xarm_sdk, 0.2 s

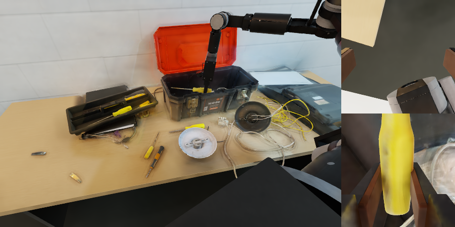R 610 -509 94, -6 6 -100, 71 -70 -9, 19. L 493 462 278, 0 1 -100, -100 0 0, 74. Base. Head -30 42. Camera 121 -30 539, 64 -37 -67, -50 -87 0
right.set_servo_cartesian([610.0, -509.0, 94.0, -175.1, -0.3, 45.2])
right.set_gripper_position(221)
left.set_servo_cartesian([493.1, 461.9, 278.2, 179.9, 0.8, -89.8])
left.set_gripper_position(850)
base.move(0.0, 0.0, 0.0)
head.move(-30.0, 41.9)

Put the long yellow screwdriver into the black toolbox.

right.set_servo_cartesian([610.5, -508.9, 82.1, -175.1, -0.2, 45.2])
right.set_gripper_position(2)
head.move(-29.8, 41.9)
